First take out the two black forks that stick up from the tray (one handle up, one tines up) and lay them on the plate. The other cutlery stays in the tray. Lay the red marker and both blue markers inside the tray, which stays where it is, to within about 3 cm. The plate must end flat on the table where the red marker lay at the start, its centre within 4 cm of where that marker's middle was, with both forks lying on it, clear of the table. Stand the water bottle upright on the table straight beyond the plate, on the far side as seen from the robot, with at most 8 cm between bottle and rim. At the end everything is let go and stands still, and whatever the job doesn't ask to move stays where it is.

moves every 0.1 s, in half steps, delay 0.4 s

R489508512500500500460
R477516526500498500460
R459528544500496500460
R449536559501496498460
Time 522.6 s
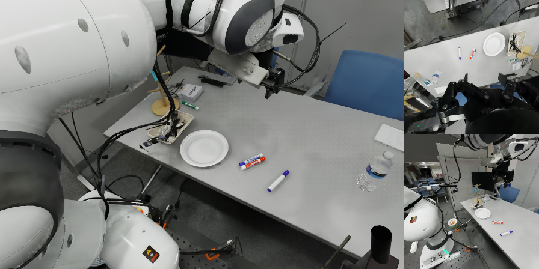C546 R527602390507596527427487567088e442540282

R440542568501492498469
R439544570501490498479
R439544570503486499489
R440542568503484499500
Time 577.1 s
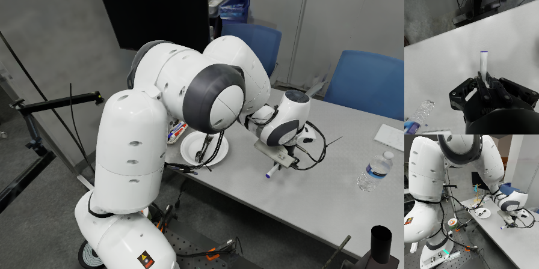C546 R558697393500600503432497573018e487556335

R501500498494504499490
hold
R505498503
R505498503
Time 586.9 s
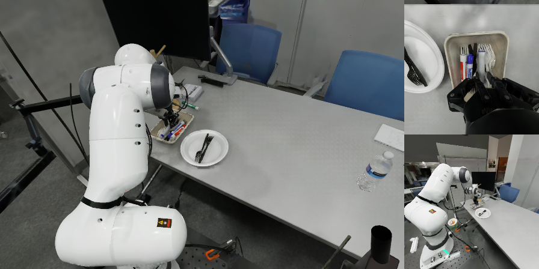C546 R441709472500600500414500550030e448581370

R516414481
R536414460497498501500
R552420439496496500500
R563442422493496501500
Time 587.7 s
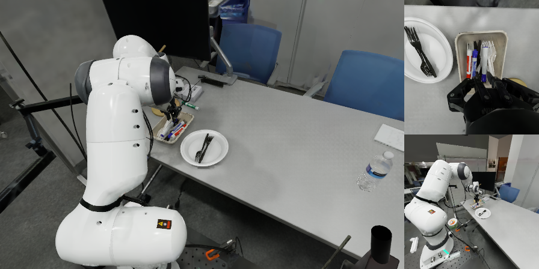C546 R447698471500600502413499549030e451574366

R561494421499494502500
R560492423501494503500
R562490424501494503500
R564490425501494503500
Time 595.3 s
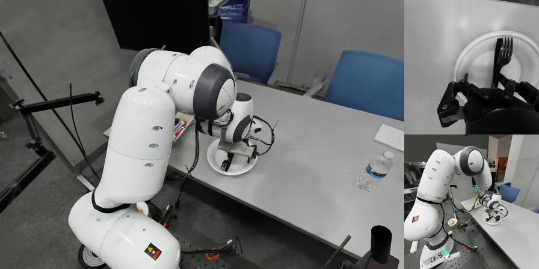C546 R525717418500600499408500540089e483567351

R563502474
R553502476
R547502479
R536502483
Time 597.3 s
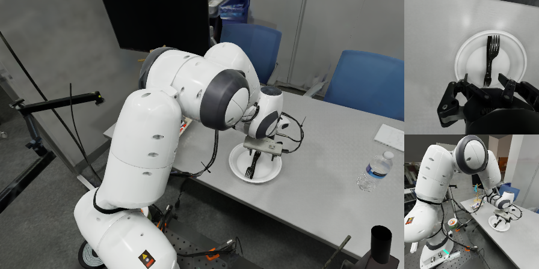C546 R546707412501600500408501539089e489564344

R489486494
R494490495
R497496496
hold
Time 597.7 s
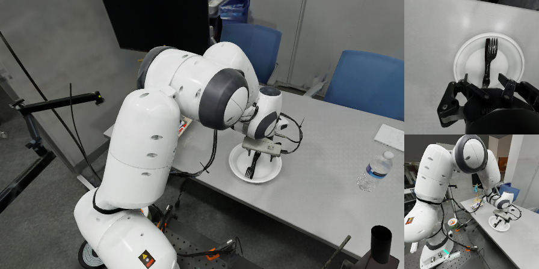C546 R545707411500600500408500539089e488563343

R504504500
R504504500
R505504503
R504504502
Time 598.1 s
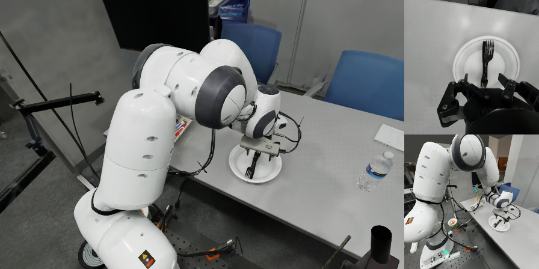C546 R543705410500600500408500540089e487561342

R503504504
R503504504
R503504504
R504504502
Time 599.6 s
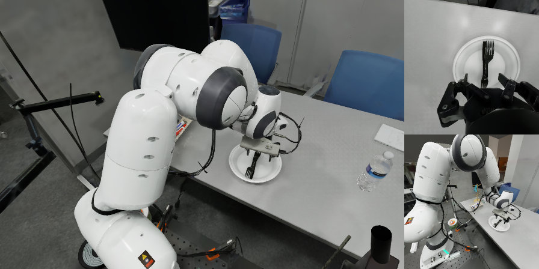C546 R543705410499600500408500540089e488561342

R503476499498500499476
R505454498498500499476
R516432490498500499480
R525412482500500500490
R540406471501502498500
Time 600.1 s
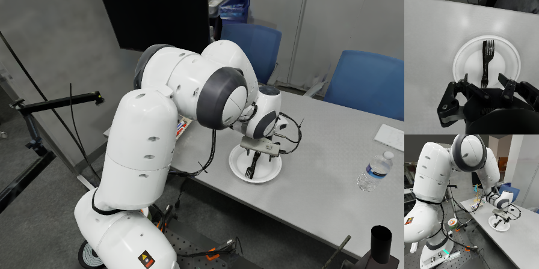C546 R543705410500600500408500540087e488562342

R548408464502504496500
R555418459505508496500
R558430458506512492500
R562440458509516491500
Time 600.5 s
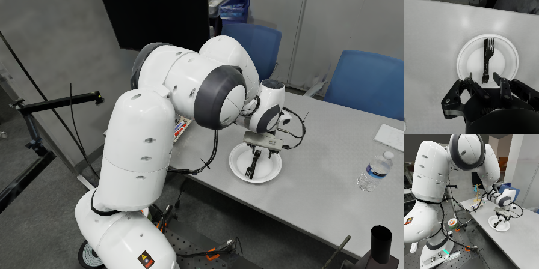C546 R547698411500600500409500541064e487560340

R564446459512520490500
R567450463515524488500
R568454465516526486500
R565456466518528487500
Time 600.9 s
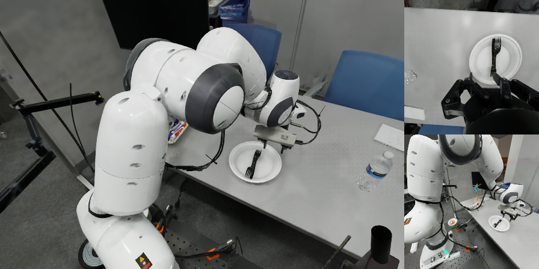C546 R557688406504600502412502547064e486556334

R563456465518530487500
R563456465518530487500
R563454465518530487500
R563454465518530487500
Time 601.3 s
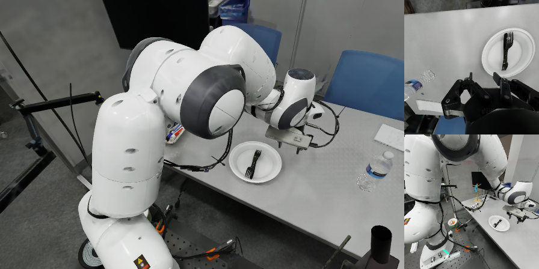C546 R570681400511599506417505555064e487554331

R565454466518530487500
R567454467520530488500
R569454468520530488500
R570454469518530487500
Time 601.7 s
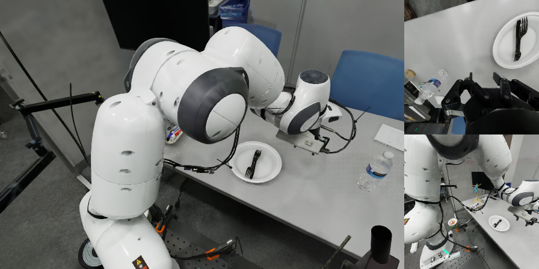C546 R582676395519598511425507566064e488553329

R572454470518530487500
R573456473518530487500
R575458474518530487500
R577460473518530487500
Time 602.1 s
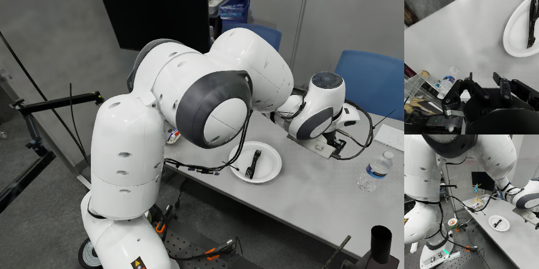C546 R594671389527595515436506576064e489553327

R582464473518528487500
R585468475515526488500
R587470476514522490500
R587474480511516492500
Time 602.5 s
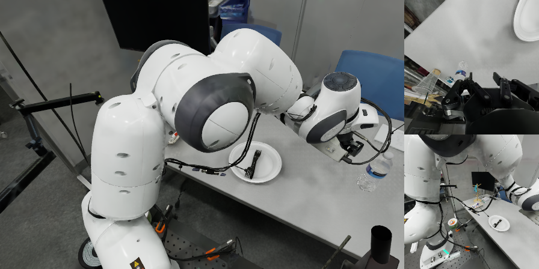C546 R605664384536592517447505585064e490553325

R581476483508512493500
R568482490506508497500
R556488496505504498500
R547492500
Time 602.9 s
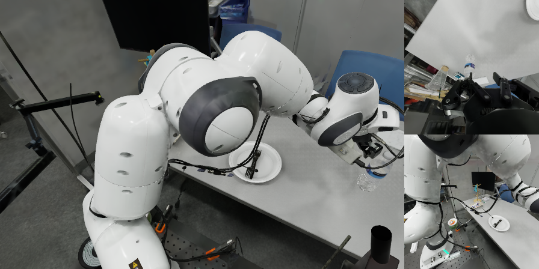C546 R617659379543589518457502590064e492555325

R539494502
R531496505
R523498508
R520500510
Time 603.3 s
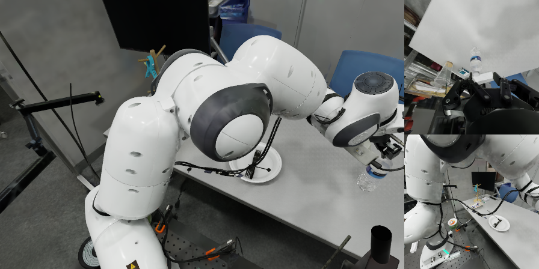C546 R627656375546587518462501592064e496557325

R519500512
R520502513
R520502513
R514502512
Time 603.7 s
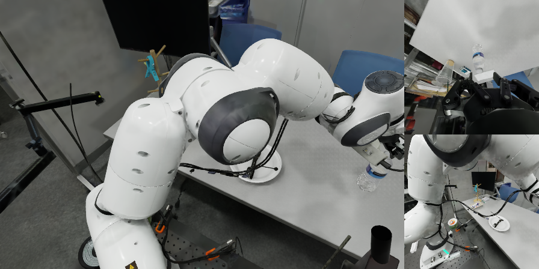C546 R631655374547587517463501593064e499560325

R508502511
R503502511
R499502511
R499500511
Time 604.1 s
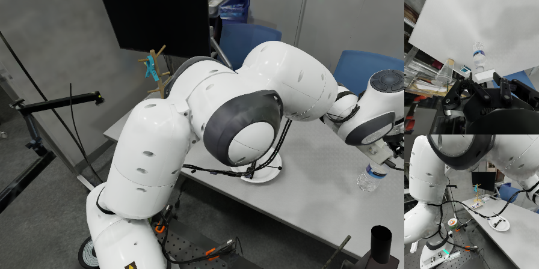C546 R634655375547587517463501593065e500561325

R498500508
R500500504
hold
hold
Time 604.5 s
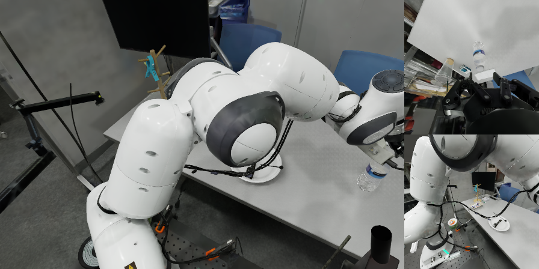C546 R635655375546587518462501593065e501562326

hold
hold
hold
hold
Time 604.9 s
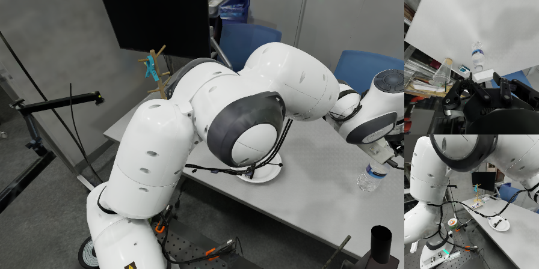C546 R635655376546587519461500592065e502562326

R508516502
R517532507
R528550510
R536556512
R538552513
R536544512
R535534511
R530526511
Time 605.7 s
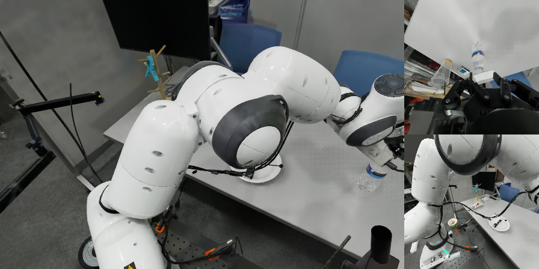C546 R636659377545587519461500592065e504565327

R527518509
R520514508
R519512507
R519512507
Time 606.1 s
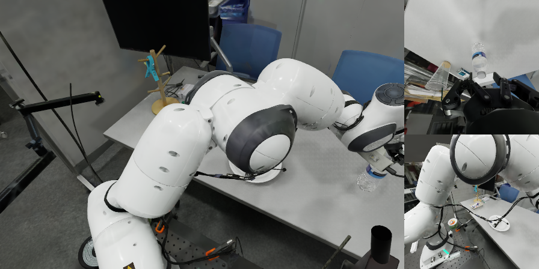C546 R640667378544588519461500592065e508571328

R519512507
R517512507
R513508505
R511502506
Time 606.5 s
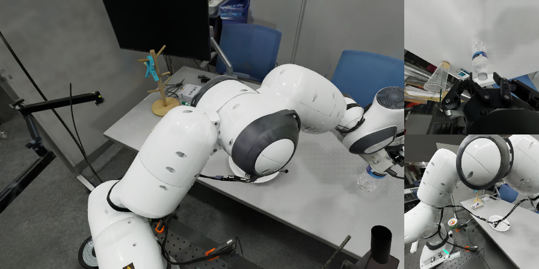C546 R642670379544588519461500592065e510574329

R509498505
R507496504
R505496503
R504498502
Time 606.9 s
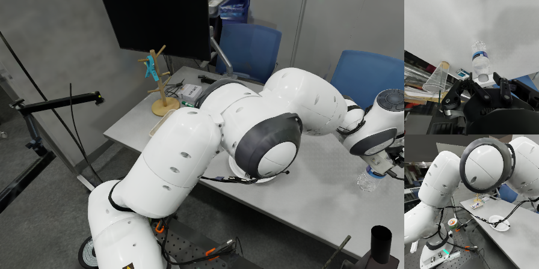C546 R643672379544588519461500592065e511576329

hold
hold
hold
hold
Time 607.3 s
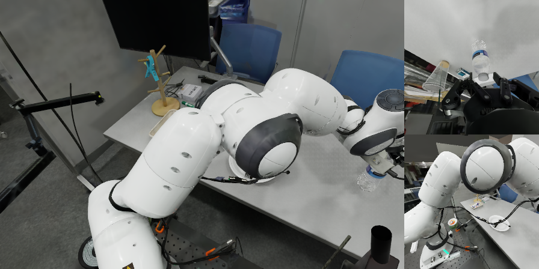C546 R644671379545587519461500592065e512576330

hold
hold
R498500499500500500460
R498500499500500500460
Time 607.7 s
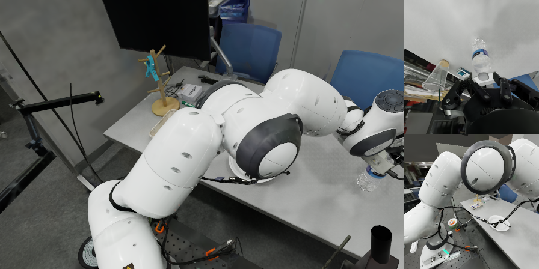C546 R644672380546587519461500592065e512576330

R498500499500500500460
R498500499500500500460
R498500499499500502460
R498500499499500502469
R498500499499500502470
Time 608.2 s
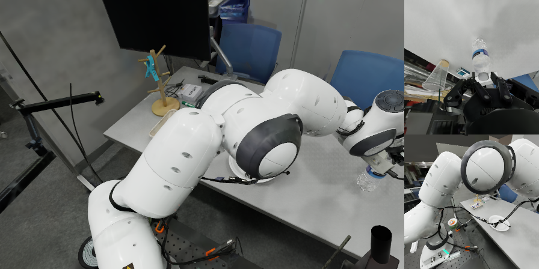C546 R644671380546587519461500592046e512577330

R498500499499500502470
R498500499499500502470
hold
hold
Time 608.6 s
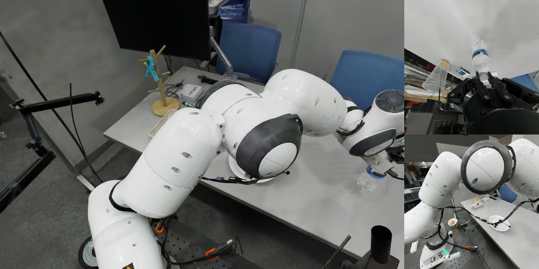C546 R644671380546587519461500592030e512577330

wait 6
R498488499
R498474499
R495458502
R494442503
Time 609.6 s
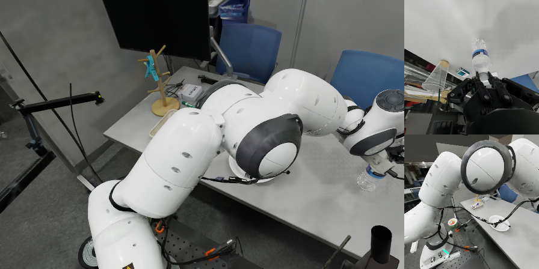C546 R644671380545587519461500592030e512576330

R494448503
R495460502
R496476500
R497488496
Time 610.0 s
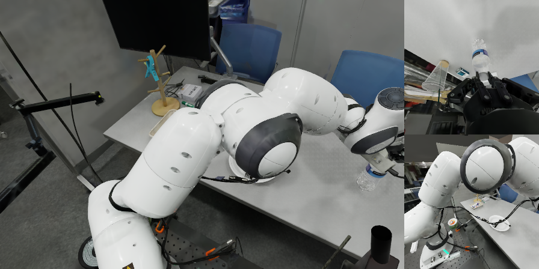C546 R644670380544587520461499592030e511576329

R497494496
R497498496
R497498496
R496498498
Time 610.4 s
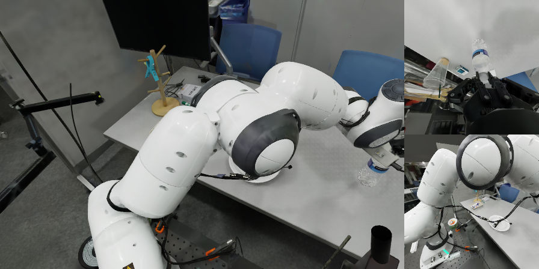C546 R644665381544587520460499592030e510574329

R498496499
hold
hold
hold
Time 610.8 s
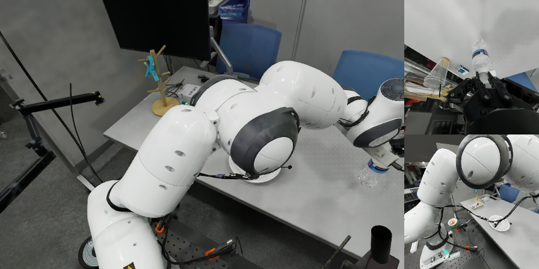C546 R643664380545587519460500592030e510573329

hold
hold
hold
hold
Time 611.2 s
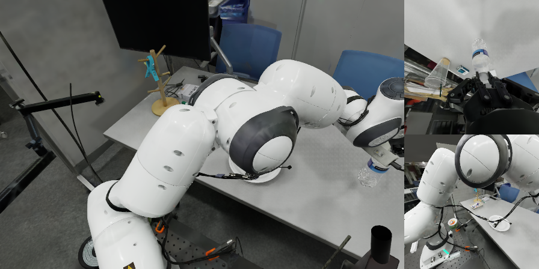C546 R643664380545587519461500592030e509573329

R491502509
R481502519
R462500534500496500490
R447498545500494500490
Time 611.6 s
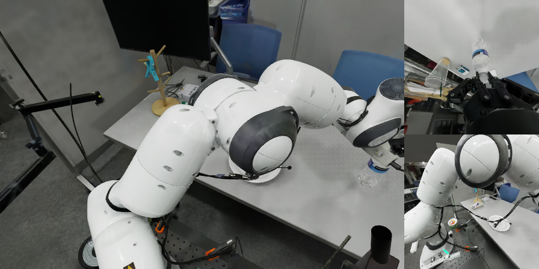C546 R643664380545587519461500592030e509573329

R434496553500490500490
R427494557500486500490
R423494557500484500490
R421494556500482500490
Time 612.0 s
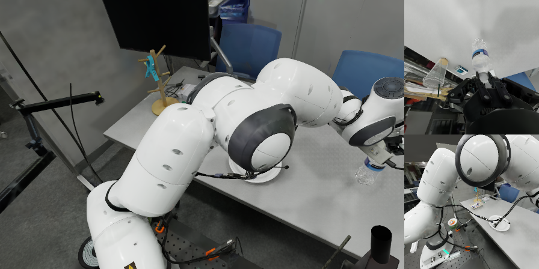C546 R641665384545587520460500592030e508572330

R421494556499480502490
R420494558499478502490
R422494559500476500490
R422494559500474500490
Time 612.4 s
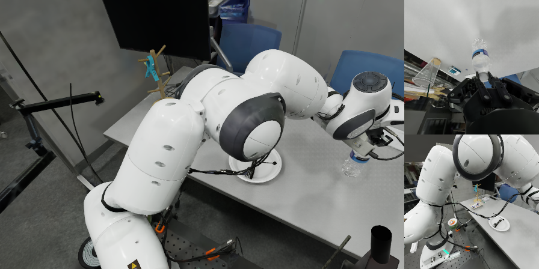C546 R631664393545587522455500589030e503568333

R425494558500474500490
R425494558498474499490
R427494559498474499490
R427494559498474499490
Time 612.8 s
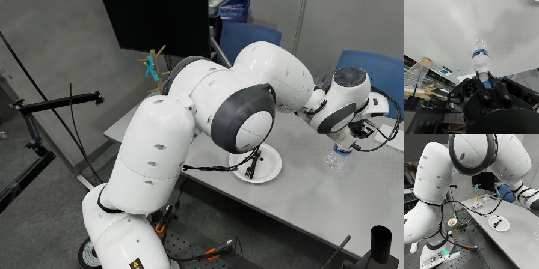C546 R621664402542587526449500586030e500565333

R428494560498474499490
R429492558499474497490
R431492559499476497490
R431492559501476498490
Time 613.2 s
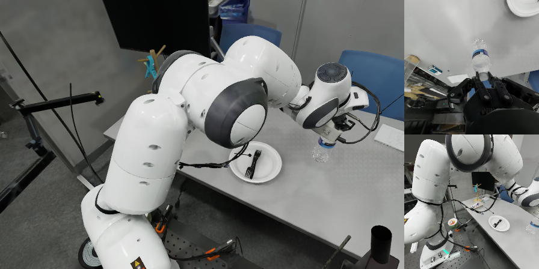C546 R608664413539587531439499579030e496562334

R431494559500476500490
R433494560498474499490
R433494560499476497490
R435494561499478497490
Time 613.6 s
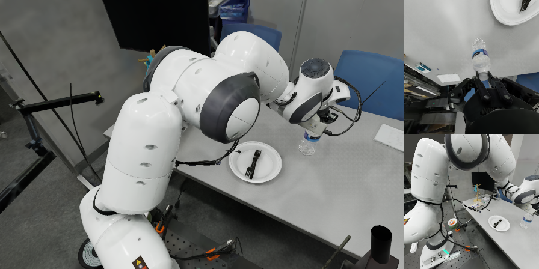C546 R597664423535587534431500572030e493560335

R435494561501482498490
R435494561501486498490
R435492561501490498490
R436492562
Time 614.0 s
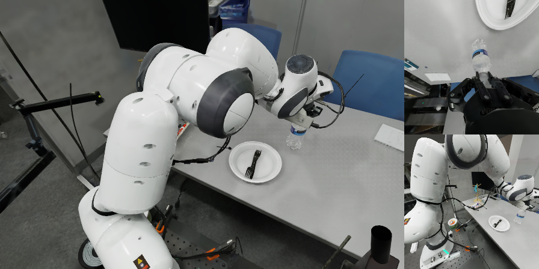C546 R585665432532587538424499565030e490559336

R458492541
R466496534
R474500529
R476502528
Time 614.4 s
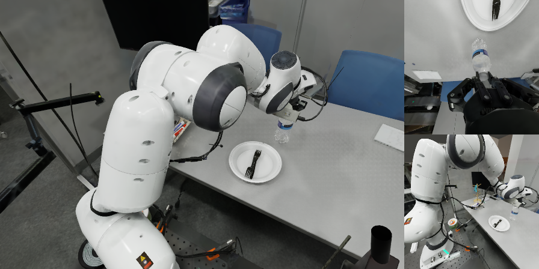C546 R574665442529587540420500559030e487559339

R486502522
R493510519
R501516512
R506522510
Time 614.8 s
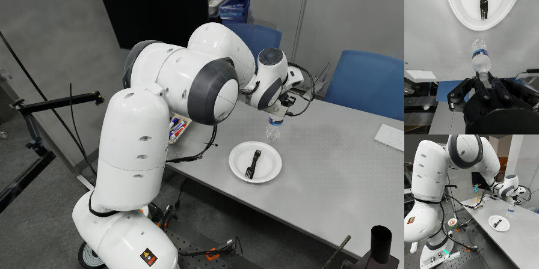C546 R566665448529587540419500559030e484559342

R507524513
R508524515
R510524514
R513524514
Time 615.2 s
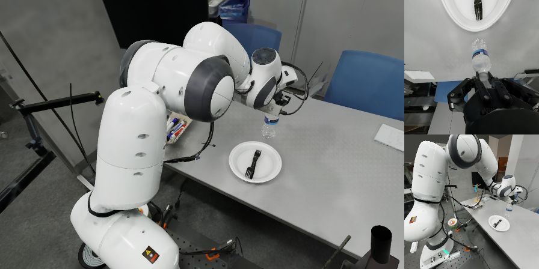C546 R563666450529587540419499559030e482559343

R514526512
R517520511
R514514512
R514508512
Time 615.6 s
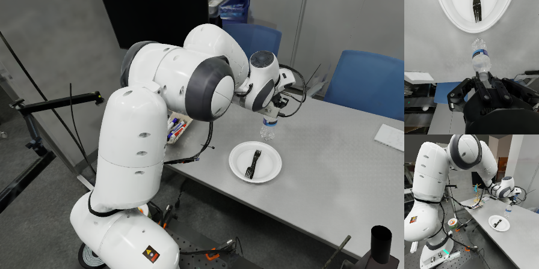C546 R562669450529587540419500559030e482560344

R514506512
R514504512
R514504512
R514504512
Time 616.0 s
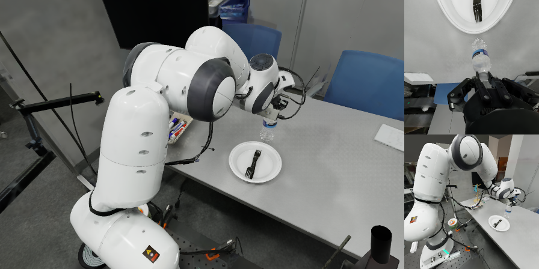C546 R562671450529587540419500559030e483561345

R512504511
R511504510
R507502508
R503500504
hold
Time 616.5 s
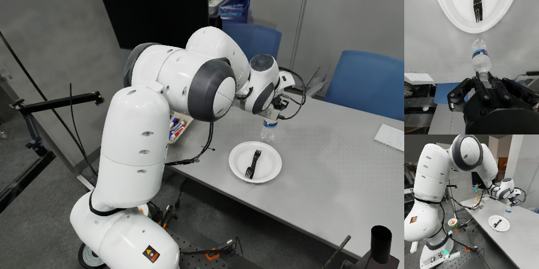C546 R563671451529587540419500559030e483561345

hold
hold
hold
hold
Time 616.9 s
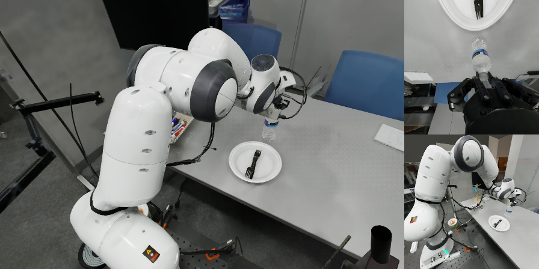C546 R564672452530587540419500559030e484562346

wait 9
R499500497499500502540
R499500497499500502540
R499500497499500502540
R499500497499500502531
R499500497499500502522
R498500499499500502512
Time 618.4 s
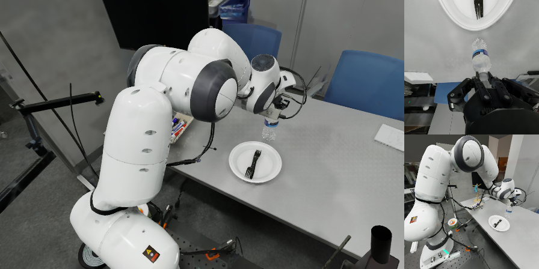C546 R564672452530587540419500559034e484563346

R498498499
hold
hold
hold
